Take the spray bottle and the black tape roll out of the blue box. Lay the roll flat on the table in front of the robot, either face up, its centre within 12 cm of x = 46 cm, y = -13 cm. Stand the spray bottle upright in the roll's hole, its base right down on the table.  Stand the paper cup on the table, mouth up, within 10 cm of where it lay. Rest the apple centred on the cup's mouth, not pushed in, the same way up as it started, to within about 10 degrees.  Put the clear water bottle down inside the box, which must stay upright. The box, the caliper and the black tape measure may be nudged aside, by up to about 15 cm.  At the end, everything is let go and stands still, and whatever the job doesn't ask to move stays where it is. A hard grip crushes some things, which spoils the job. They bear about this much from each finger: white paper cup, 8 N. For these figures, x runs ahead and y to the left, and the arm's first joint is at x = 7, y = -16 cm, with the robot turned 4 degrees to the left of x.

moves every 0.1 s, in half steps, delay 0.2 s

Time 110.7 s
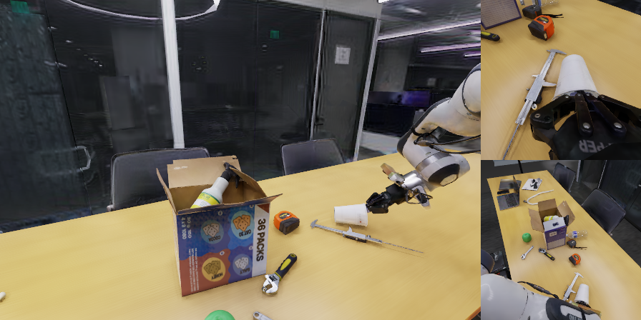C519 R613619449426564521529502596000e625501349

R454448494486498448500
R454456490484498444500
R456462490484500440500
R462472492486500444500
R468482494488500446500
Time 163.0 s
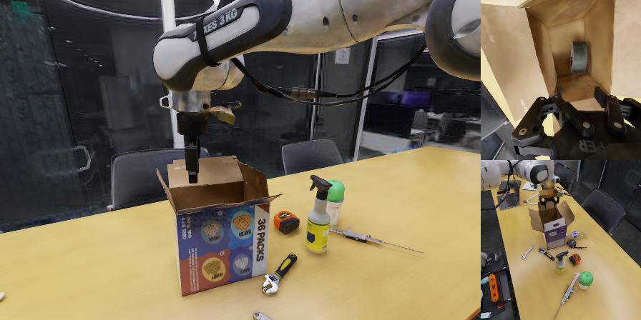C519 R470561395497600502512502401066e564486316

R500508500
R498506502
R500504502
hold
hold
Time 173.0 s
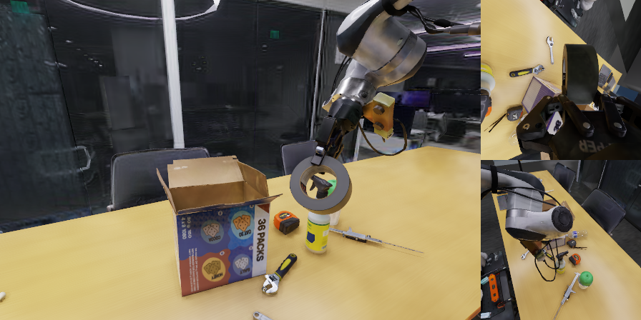C519 R546550378452577458452437439050e610458298

R526550496494516506490
R530558496494516506490
R522546500496514506490
R524550502494514506490
R524556504494514506490
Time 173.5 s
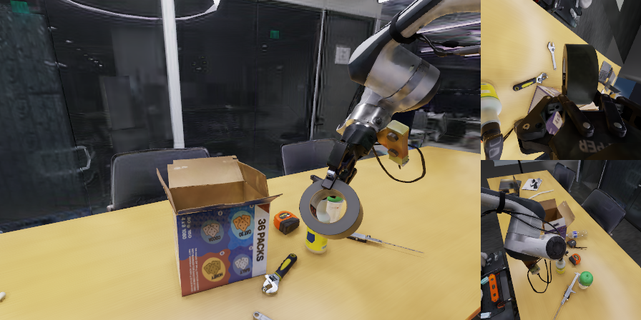C519 R552563374446573458450432447050e611458298

R528566504492514506490
R522554508494512504490
R524558508494512504490
R526562508494514504490
R528568506492516506490
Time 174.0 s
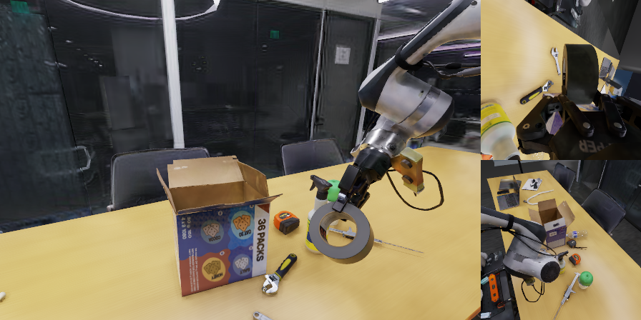C519 R558575370440568458448427456050e612459301

R524554508494512504490
R524560508494512504490
R522566510494510504490
R522572510494510504490
R518562514494508504490
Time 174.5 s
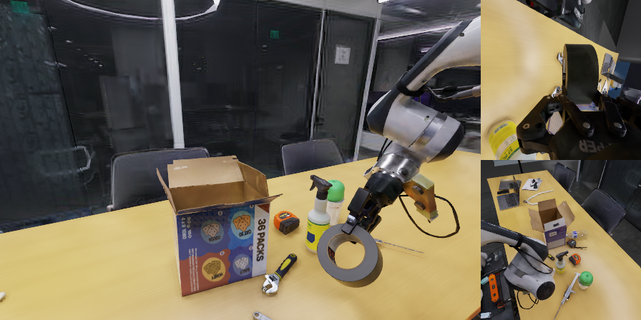C519 R563588367435564460446423464050e611462307

R512558518496506502490
R504550522
R498544524
R496536526
R494530528
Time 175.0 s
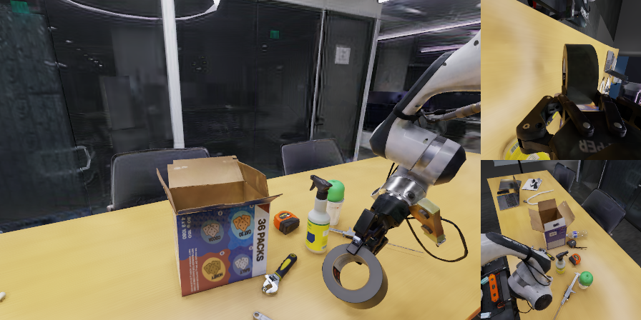C519 R567601365432562460446422470050e609465315

R492524530
R492518532
R492516532
R490516530
R490518530
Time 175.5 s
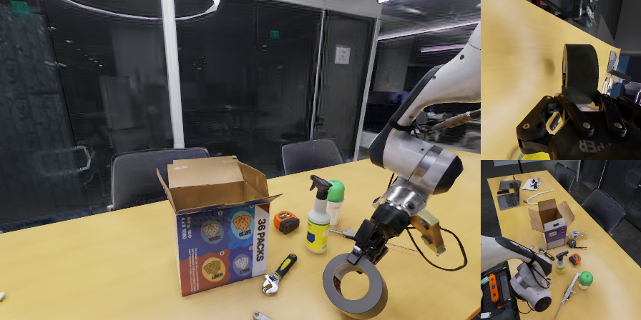C519 R568606364432562460446422470050e607468320

R490514530
R490508530
R490504530
R490500530
R488498530
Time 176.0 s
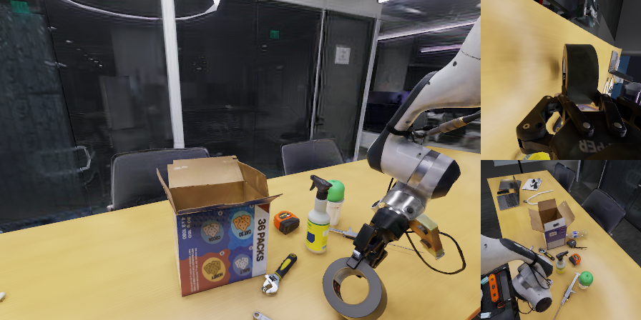C519 R568609364432562460445422470050e606469322

R490498526
R494500516
R498500506
hold
R500498496
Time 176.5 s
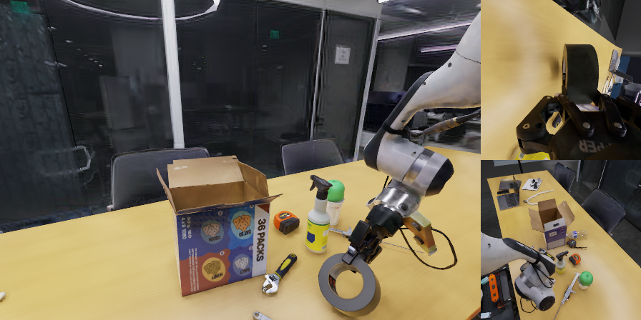C519 R567609368432562461446422468050e606470323

R500496496
R498494496
R498494496
R498494496
R498494498
R500494498
R500496498
R500496500
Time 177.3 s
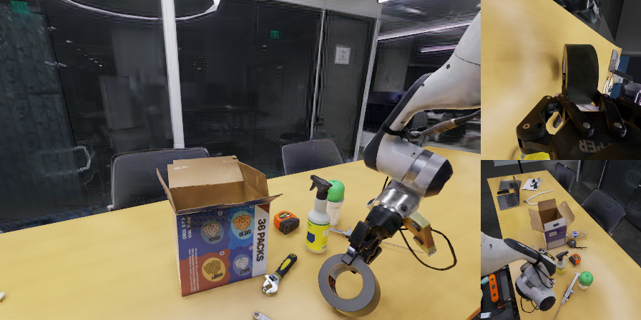C519 R567610368432562461446422469050e606471324

R500496500
R514508504
R528518510
R526518508
R522518506
R514518502500498502539
R510516500500496502539
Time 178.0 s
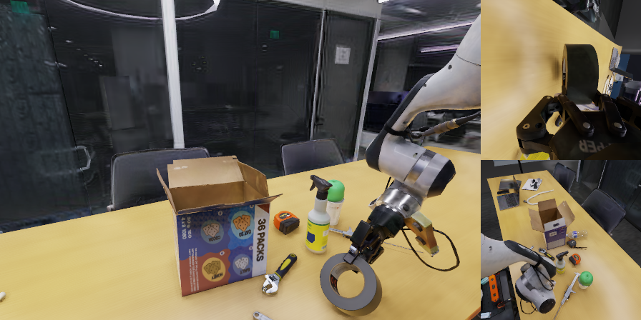C519 R568610369431562462446421471050e607471324

R508516500502496502539
R508516502502496500532
R518538506502496500523
R526556510502498498514
R528566512502498498505
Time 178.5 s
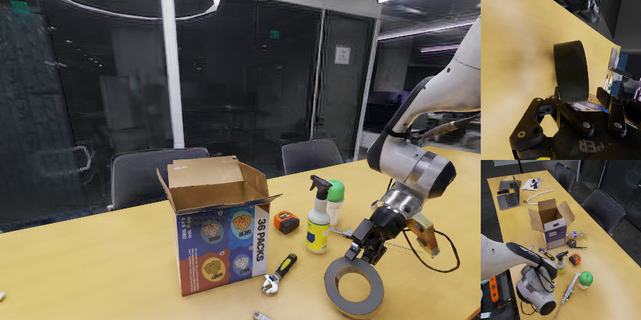C519 R569611369431561461447421471078e607472326

R528570514
R528556518
R530542524
R534518530
R540500532
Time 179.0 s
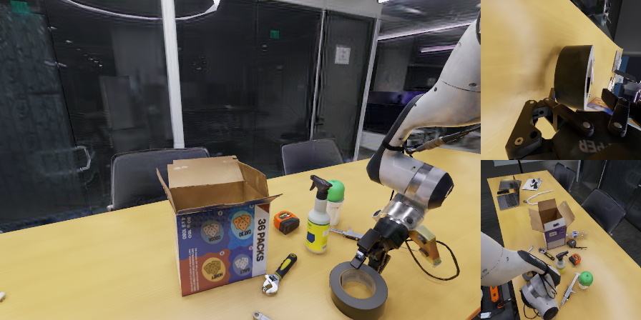C519 R574621371432561460447421470088e607478333

R546452530
R552414528
R540424518
R524442508
R508468496
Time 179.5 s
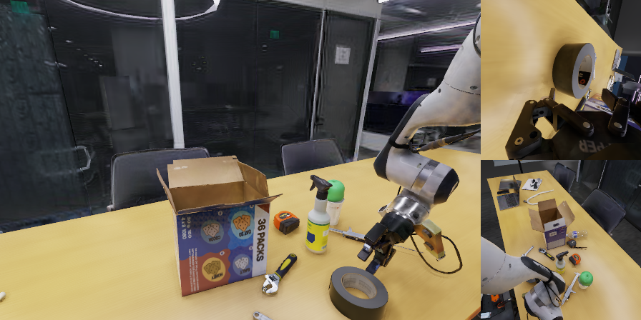C519 R582617377431561461448420469088e609480335

R502488488496500494500
R500498484494500494500
R500500484494500494500
R500498486496500494500
R498498490
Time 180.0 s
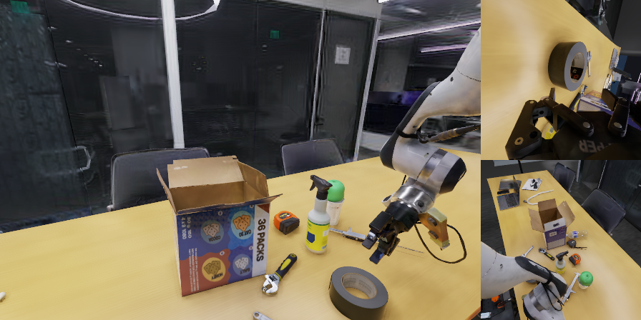C519 R584612379430561461448421469088e611477332

R496496496
R496496500
hold
hold
R502504502
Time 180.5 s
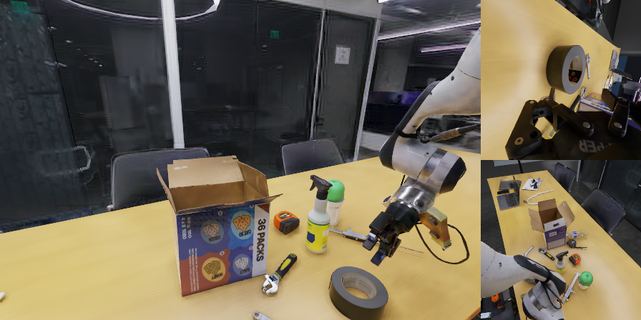C519 R583611377431561460447421470088e611476331

R502506502
R502504500
hold
hold
hold
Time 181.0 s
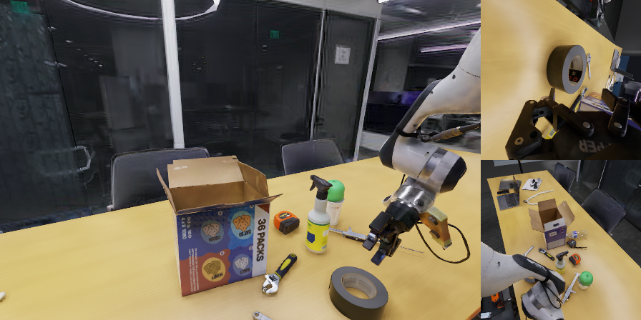C519 R584611377432562461446421470088e611475330

R494464518508500488500
R488426536514502476500
R480388550520502464500
R474362554524504460500
R472354550526504458474
R476362546526506460474
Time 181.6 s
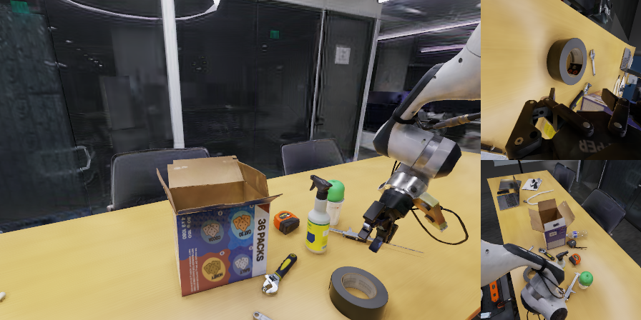C519 R583604383441572465437431465088e610470323

R478378544524506460475
R478394546522506460486
R472410552520506458495
R466420560520506458500
R456432576520504458500
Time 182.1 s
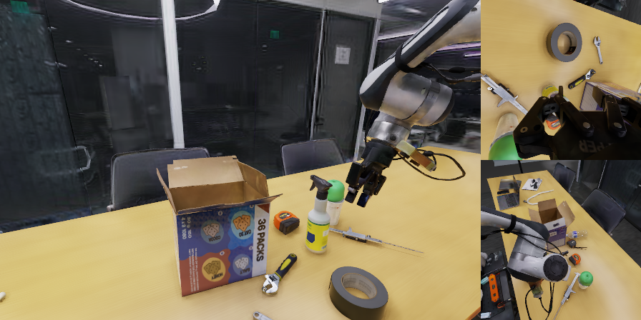C519 R577578394463591480420458456062e611460303

R448440586520504458500
R454460580516504466500
R462480570510504474500
R476498558504504480500
R486508550502504484500
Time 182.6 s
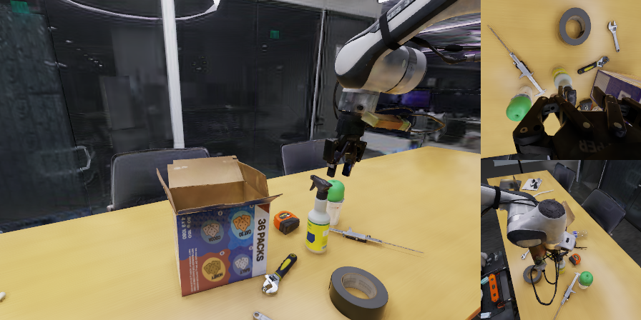C519 R568563405487599496412486454062e610459298

R490510542500502486500
R492510536498502488500
R490508532498502488500
R492508528498502488500
R492508524498502488500
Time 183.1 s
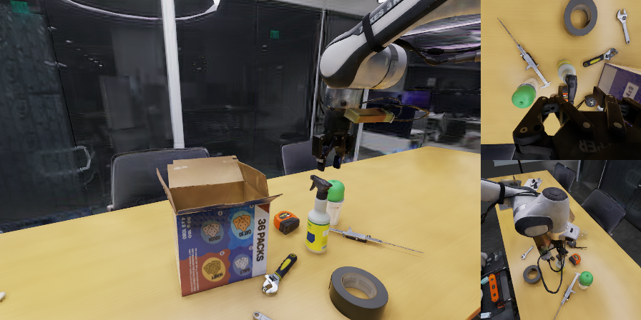C519 R565561411494600500411495454062e606460302

R492508522496502490500
R496510516494502492500
R500512512494502494500
R504514508492500494500
R506514506492500494500
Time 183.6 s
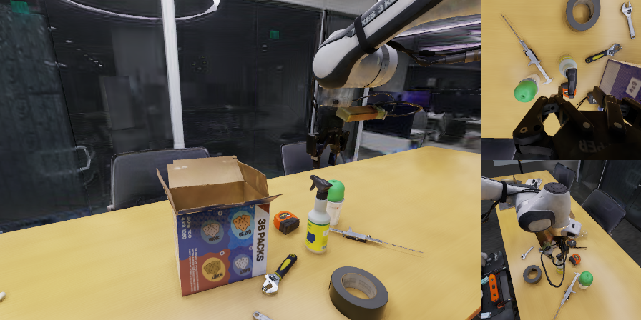C519 R562560415498600503411499455062e605461304

R506514506492500494500
R506514506492500494500
R506512506494500496500
R504508506
R504504504
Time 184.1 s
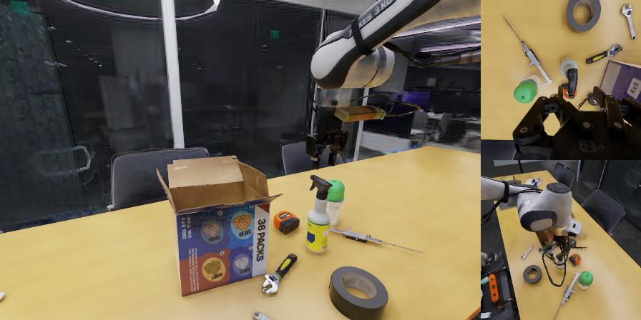C519 R562561415499600501411500455062e604461305

R506500502
R506498500
R504496498
R502498498
R500498496
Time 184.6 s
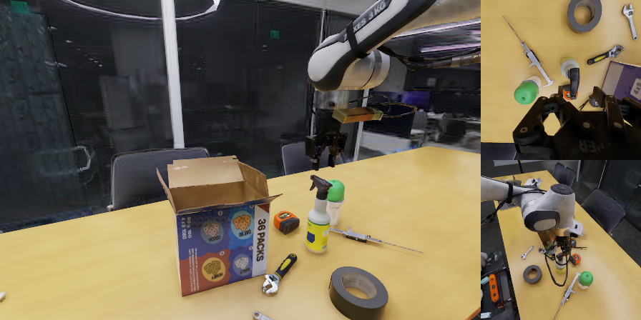C519 R563562416500600500411500455062e603462307

R500498496
R500498496
R500498496
R500498496
R500498496
R500528496500504500500
R498558494500508500500
R498560496500510500500
R494574502502512500500
R492576506502514502500
R490574508504514502500
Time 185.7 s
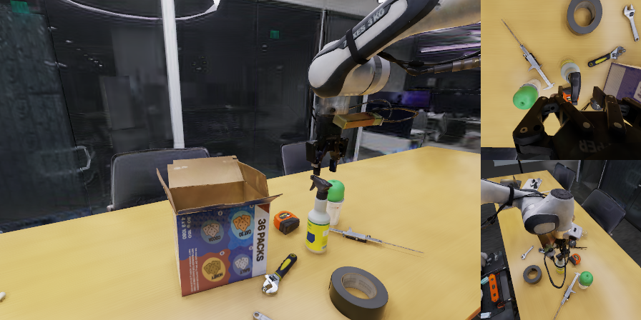C519 R563567414501600499410500457062e602462308

R490556508504512502500
R490548506504510504500
R488542506504510504500
R488540506502510504500
R488538506502510504500
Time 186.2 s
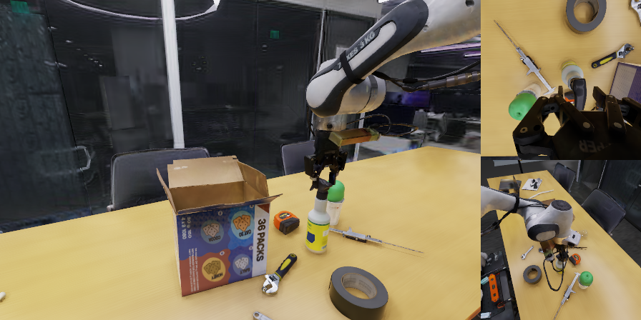C519 R564577414502600499408501461062e600464310

R486536506502510504500
R486536506504510504500
R486534506504508504500
R486534504502508506500
R486528504502508506500
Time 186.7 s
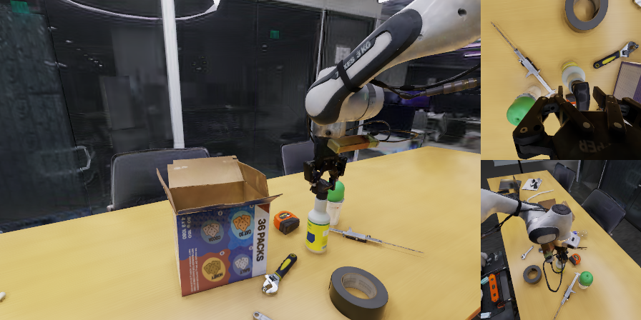C519 R564581414502600499407502463062e599465312

R486522504502508506500
R486518506502508506500
R486516506502506506500
R486514506502506506500
R486514506502506504500
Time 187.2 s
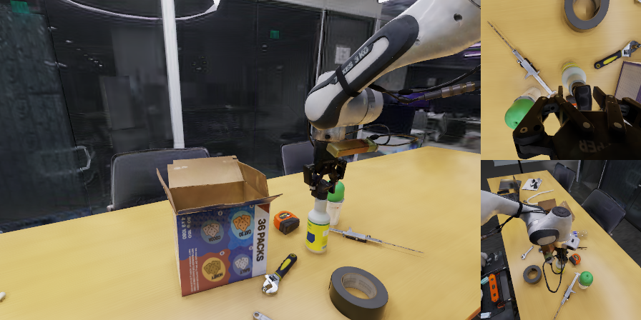C519 R564583414502600499407502464062e599465313

R490514504502506504500
R492510502
R494504500
hold
hold
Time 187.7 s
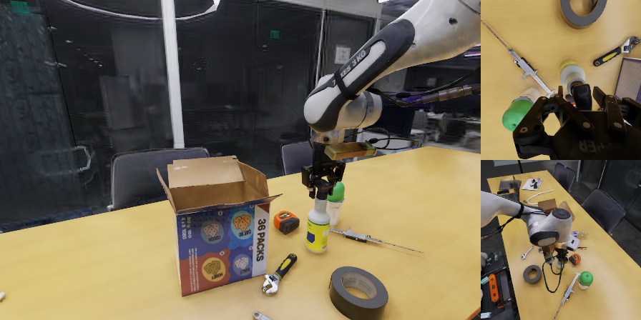C519 R562585415500600500406500467062e598466314

hold
hold
hold
hold
hold
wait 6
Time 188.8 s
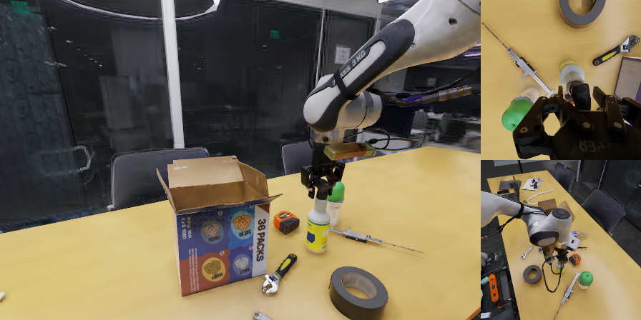C519 R562585415500600500406500467062e598466314

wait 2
R502500498500498500460
R502500498500498500460
R502500498500498500460
R502500498500498500460
R502500498500498500460
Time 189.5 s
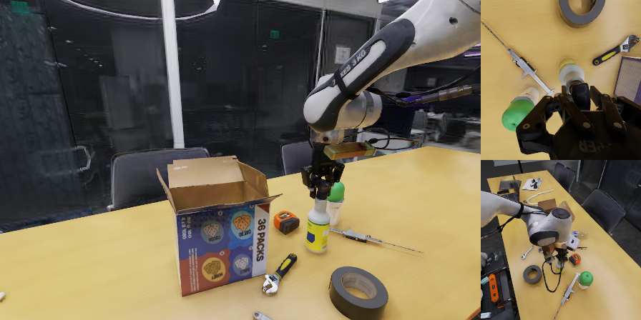C519 R562585415500600500406500467046e598466314

R502500498500498500468
R502476496500498500468
R502454494500498500468
R506416474
R512386456
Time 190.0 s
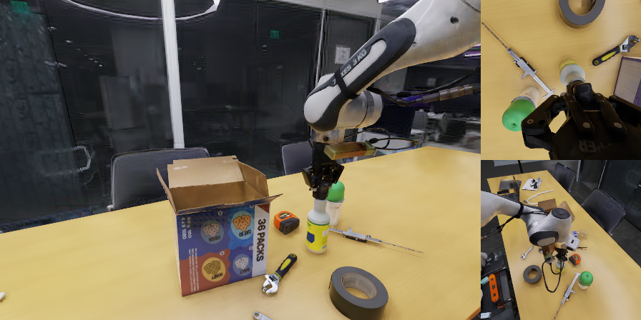C519 R562584415500600500406500467032e599465312

R518396432
R526420414
R530450400
R524476420500502494490
R524490418500504494490
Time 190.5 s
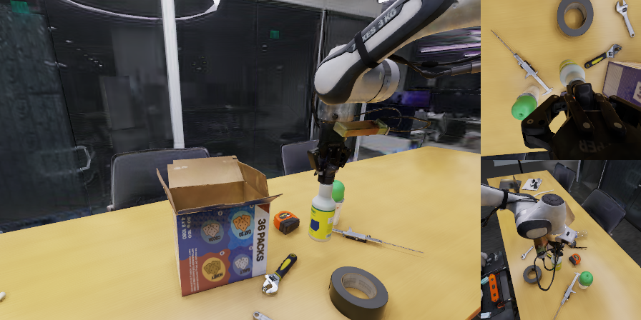C519 R563568407497600500406498465032e605460302

R524496416500504494490
R524498408502504494490
R520496426502504496490
R520494422504502496490
R520492420504502498490
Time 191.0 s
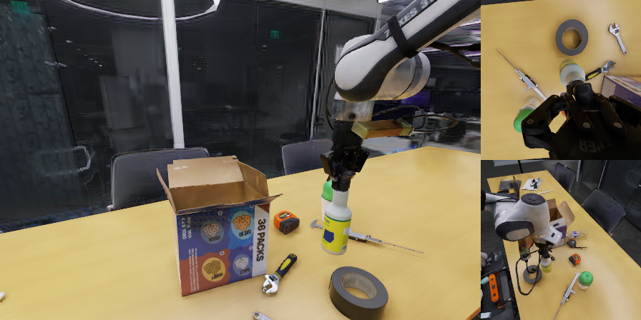C519 R567567391499600498406498465032e613457290

R522494418506504498490
R518494432506504498490
R516498440506504498490
R512502452506504498490
R510506462506504498490
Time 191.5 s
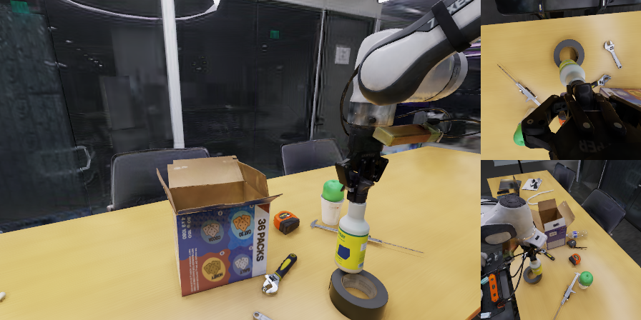C519 R571567376499600497406498465032e619456278

R508506470506504498490
R506504478506502498490
R504502486506502498490
R502500490508504498490
R502500494508504498490
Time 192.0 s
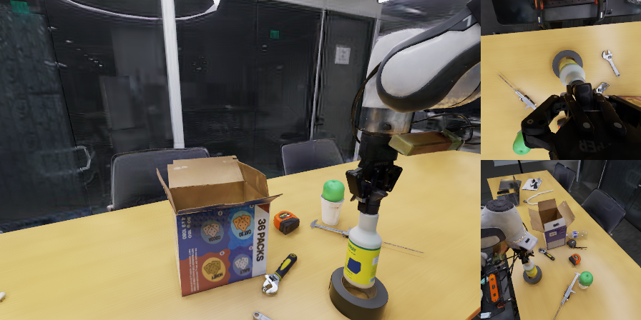C519 R573569367499600497406498465032e624456270

R502500494506504498490
R502498494506504498490
R500496500506504498490
R498494506506502498490
R498494510506502498490
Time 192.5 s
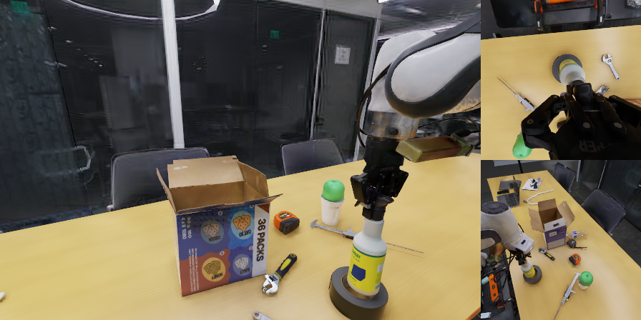C519 R573570364499600497406498465032e625457267

R498494512506502498490
R498494512506504498490
R498494514506504498490
R496494510
R496496506
